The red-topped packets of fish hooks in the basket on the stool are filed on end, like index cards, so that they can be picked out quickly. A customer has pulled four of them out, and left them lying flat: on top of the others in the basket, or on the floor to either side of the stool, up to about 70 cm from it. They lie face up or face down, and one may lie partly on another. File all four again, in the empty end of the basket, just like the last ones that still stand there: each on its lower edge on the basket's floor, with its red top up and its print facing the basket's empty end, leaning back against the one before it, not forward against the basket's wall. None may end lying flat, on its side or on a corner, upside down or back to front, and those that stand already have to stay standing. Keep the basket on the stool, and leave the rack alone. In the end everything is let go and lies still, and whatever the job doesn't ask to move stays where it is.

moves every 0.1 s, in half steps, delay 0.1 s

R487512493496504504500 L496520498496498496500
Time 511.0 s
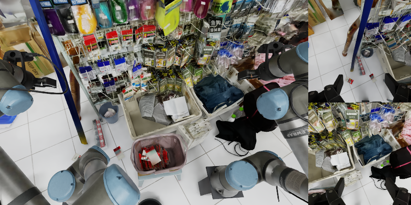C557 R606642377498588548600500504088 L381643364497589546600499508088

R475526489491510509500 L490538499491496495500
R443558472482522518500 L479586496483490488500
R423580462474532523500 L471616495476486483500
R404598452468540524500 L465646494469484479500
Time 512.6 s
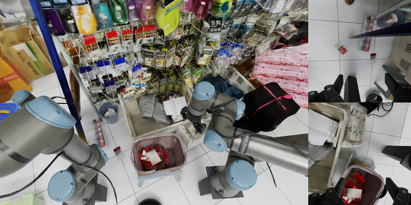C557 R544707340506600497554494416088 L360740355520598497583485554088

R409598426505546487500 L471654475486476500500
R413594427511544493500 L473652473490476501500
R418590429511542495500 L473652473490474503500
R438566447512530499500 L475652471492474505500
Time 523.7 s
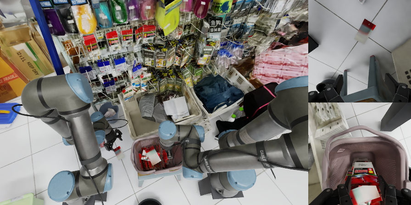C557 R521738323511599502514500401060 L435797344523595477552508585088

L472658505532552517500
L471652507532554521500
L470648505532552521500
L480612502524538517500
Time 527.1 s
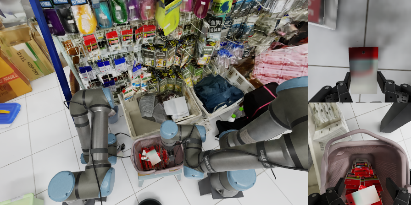C557 R523737324512599501514499401088 L428837345500600500584500554059

R498486500
hold
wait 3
R498488504493504509500 L500478502502500500490
R497474506486510518500 L502458504506500497490
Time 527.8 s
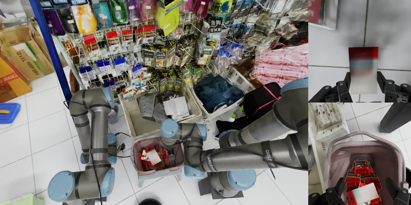C557 R523735324511599500514499401088 L428837345500600500584500554059

R492438515473518543500 L502408514507506493490
R488412519467522562500 L500376522507512491490
R489382527467520578500 L501348528503520490490
R491374527473514582500 L503346526499524490490
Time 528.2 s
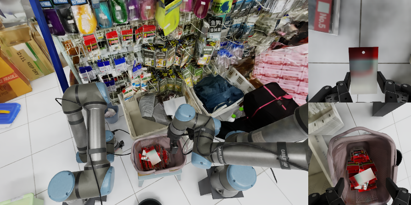C557 R521721327475595482505482402088 L429816348505600503587494548059

R497370528485506580500 L507344523501526490490
R503374526494502575500 L510346521503524490490
R506406519502500554500 L518348518509520489490
R505436511504500536500 L525348521513516490490
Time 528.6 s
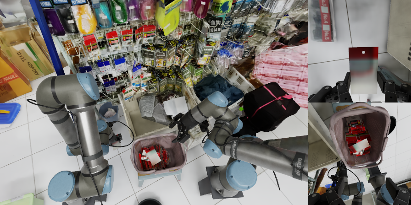C557 R521698332434572477512480403088 L431788352512599503593487534059

R502472504502500516500 L537348526523510489490
R500488502501500506500 L548350533531506488490
L563356537539506486490
L571360540543506485490
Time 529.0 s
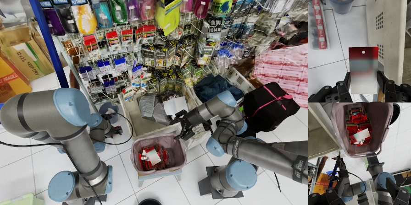C557 R521694333430568478513482402088 L439760358520596520593475526059

L587368539542514483490
L595370536544520483490
L607380518542536483490
L613386505541546485490
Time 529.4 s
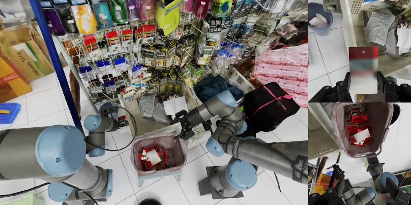C557 R521694333430568478513482402088 L454739363532586539592462509059

L623406482537564492490
L625418468536576496490
L620440442532590502490
L615448429533596504490
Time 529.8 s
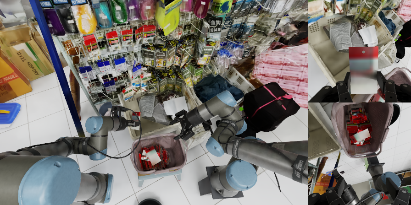C557 R521694333430568478513482403088 L479721358556573538581461455059

L607462412532598502490
L602466402532596498490
L595470395529586491490
L591468393528576485490
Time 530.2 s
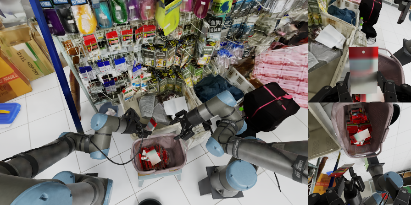C557 R521694333430568478513482403088 L498714340572568512538475411059

L569474418520550484490
L550482440513530487490
L523492475505510493490
L509498489
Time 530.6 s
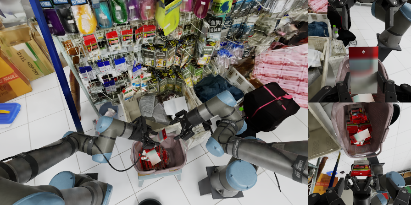C557 R521694333430568478513482402088 L508711327580560500513482403059

hold
hold
hold
R494506497500500502489
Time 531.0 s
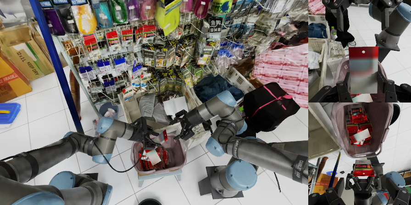C557 R521694333430568478513482402088 L508711327580560500513482402059

R485512496500500502489
R469528491500500502489
R458536489
R462536488
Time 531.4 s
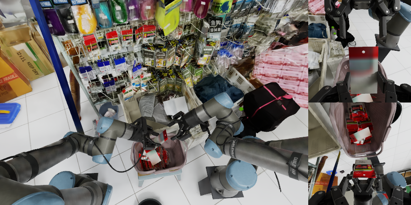C557 R517697332429567478513483402077 L508711327580560500513482402059

R475524491498502500500
R489512495
R496506498
R500500500500500500467
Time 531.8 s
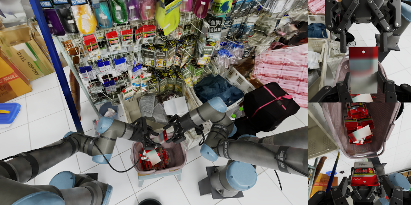C557 R513701330429567478513482402077 L508711328580560500513482402059

R500500500502500500467
R500498500502500502468
R500500500500500502483
R500500500500500500484
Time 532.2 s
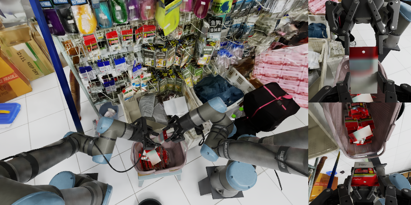C557 R513701330428566479513483402060 L508711328580561500513482402059

R500500500500500500484
L500500500500500500529
L500500500500500500529
L500500500500500500529
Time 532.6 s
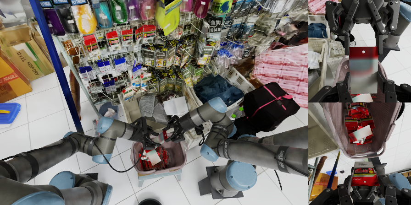C557 R513701330428566479513483402060 L508711327580560500513482402069

L500500500500500500519
R502516498499500490490 L490494501500500500507
R504532496498500480490 L482486500
R507566489499502458490 L451476516499494506500
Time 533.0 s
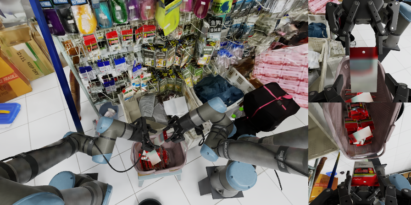C557 R513704330432570478512481403060 L506710328580561500513482403088

R512592485501502441490 L427474530495488511500
R522612479511496422490 L396482560494478519500
R530614479521490415490 L383492573493474523500
R532604478531482416490 L378494574491472525500
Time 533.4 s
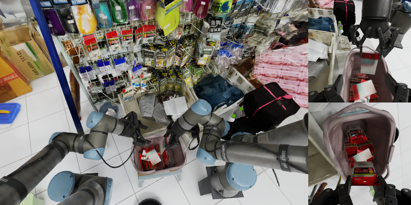C557 R517723327470594483505483402060 L490707336573569506526480406088

R530594481535478422490 L381490566489474523500
R521566486530480444490 L410490544490480517500
R513546490522486463490 L437494531493488511500
R506520495510494485490 L473496513498496504500
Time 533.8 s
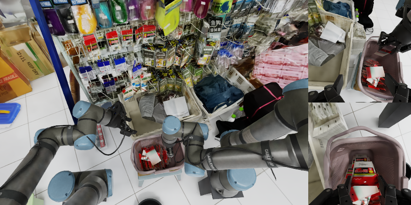C557 R522737324510600500513499401060 L472706345563577510541478412088

R502508498503498494490 L489496507
hold
hold
hold
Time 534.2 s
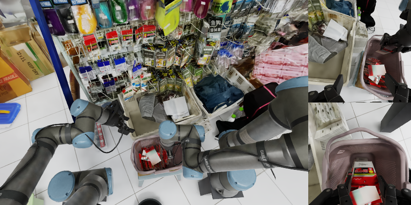C557 R522738323513599502514500401060 L471706346562578510542478412088

hold
R500520500
R500542500
R510594501
R516626502
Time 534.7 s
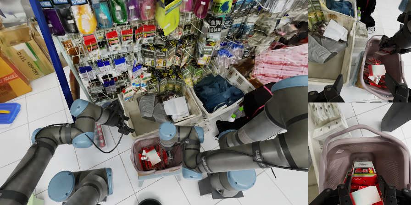C557 R522745324512599502514500401060 L471706346562578511542478412088

R516632502
R508614501
R504576500
R504552500
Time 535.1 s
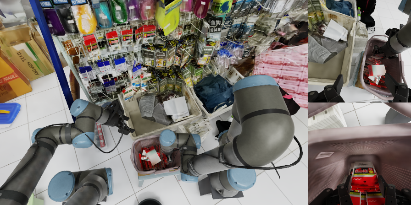C557 R523766324512599502514500401060 L471705346562578511542479412088

R502520500
R502512500
R502502500500500498514
R502502500500502498513
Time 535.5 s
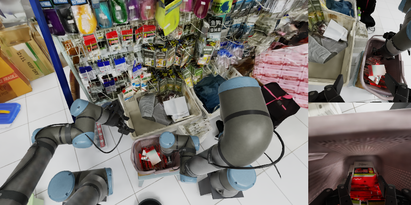C557 R523769324512599502514500401060 L471705346562578511542479412088

R502502500500500498513
R502502500500500500507
R502482500
R502464500
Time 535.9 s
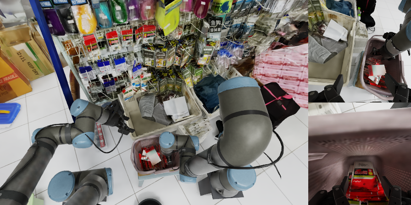C557 R524769324513599502514500401073 L471705346562578511542479412088

R500416500
R498384500
R485388496496470502515
R477422491492438503515
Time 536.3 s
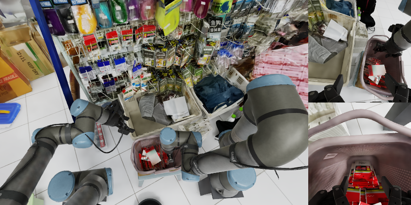C557 R524751324513599502518499402073 L471705346562578511542479412088

R466468482488402503515
R459490478489388505500
R455506473489380505500
R452506471489380505500
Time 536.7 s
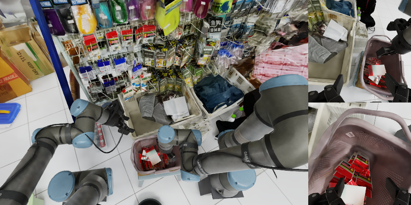C557 R517748320508600502576495435088 L471705346562578511542479412088

R452506471491380505500
R454506471493378507500
R457506473495382509500
R459506474495388509500
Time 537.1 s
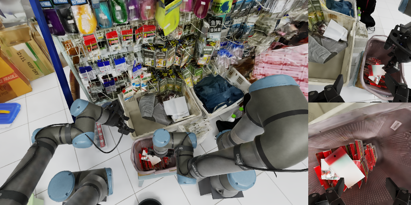C557 R508749315503600501600497507088 L471705346562578511542479412088

R468504481497418506500
R476502487498442504500
R489500493500474502500
R496500496500488500500
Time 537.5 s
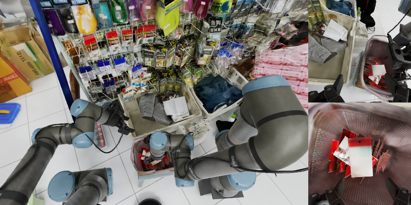C557 R504749312500600500588500548088 L471705346562578511542479412088

hold
hold
hold
hold
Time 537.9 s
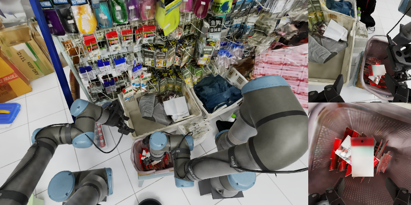C557 R504749312500600500588500548088 L471705346562578511542479412088

R498512498500500500489
R498522498500500500489
R498542496500500500489
R500552496
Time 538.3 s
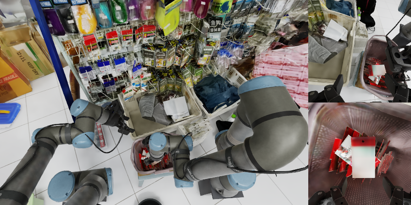C557 R503752312500600500588500548077 L471705346562578511542479412088

R500548496
R502532498
R502514500
R502506500
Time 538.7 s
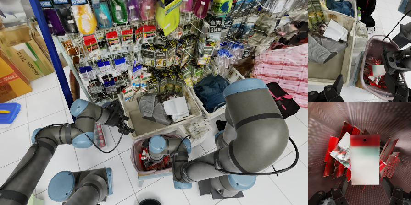C557 R503759311500600500588500548077 L471705346562578511542479412088

R500500500500498500467
R500500500500498500467
R500500500500498500468
R500500500500500500483
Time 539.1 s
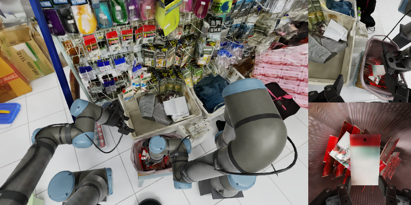C557 R503759311500600500587500549059 L471705346562578511542479412088

R500500500500500500486
R500500500500500500486
R500484500500498500486
R500466500
R498452500
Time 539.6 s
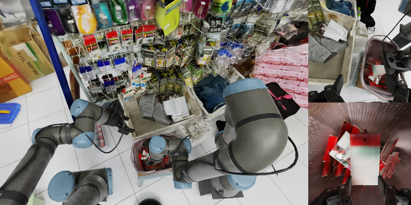C557 R504758311500600500587500549059 L471705346562578511542479412088

R498452500
R498470500
R498486500
hold
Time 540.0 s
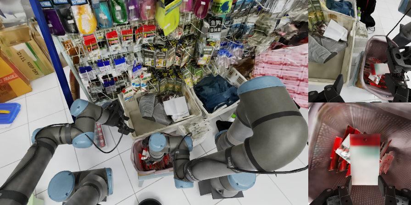C557 R503751311500600500587500549059 L471705346562578511542479412088

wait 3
R500484500 L500502496488490497500
R500468500 L499504492475482495500
R498432498500492504490 L500506484444462488500
R495408494503484508490 L502506478424448484500
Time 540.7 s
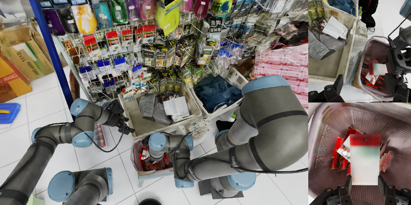C557 R503746311500600500587500550059 L471706345564577506550465421088

R484400502513454527490 L503506472406436484500
R473412509525430543490 L503506470402436489500
R468420524536422550490 L501504470396436492500
R467420530539432546490 L501502470395438494500
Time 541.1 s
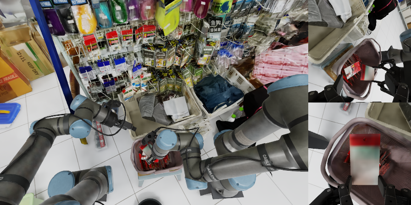C557 R499728313475597509561508579059 L472707339571569487566428481088

R477438525532454533490 L501500470393440498500
R486458516523468522490 L501500470391444500500
R494482505509488509490 L499498470390448504500
R498494502504494504490 L499496470388452505500
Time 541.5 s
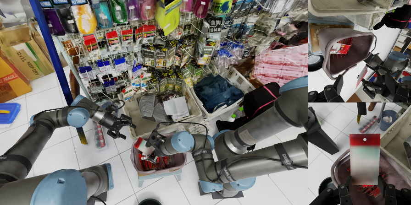C557 R496719316457589516540503592059 L472707333579554471560441554088

L499494472390458506500
L499494474394462506500
L498496480420474507500
L498496486444484504500
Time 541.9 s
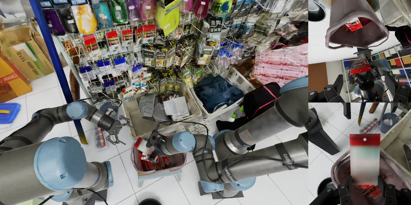C557 R496719316457589516540503592059 L471706328586535462543493590088

L499498492474494503500
L500500498488496499500
hold
hold
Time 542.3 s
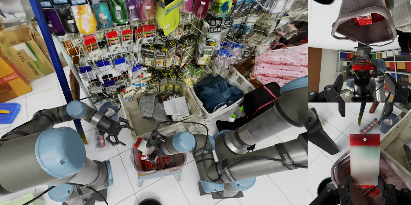C557 R496719316457589516540503592059 L471706327586531461540503591088

hold
hold
L509504495500500500489
L517506490500500500489
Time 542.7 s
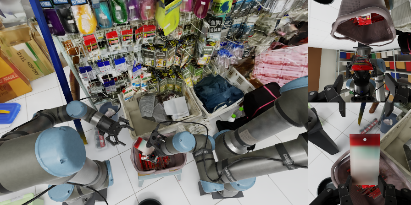C557 R496719316457589516540503592059 L472706327587531461540503592087

L536512480502500502489
L547516475
L546516477
L532512484
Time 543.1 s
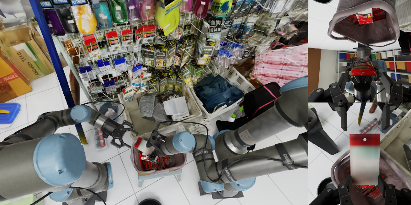C557 R496719316457589516540503592059 L479708323587532461540503592076

L515504492
L508502497
L502500500500502500468
L502500500500500500468
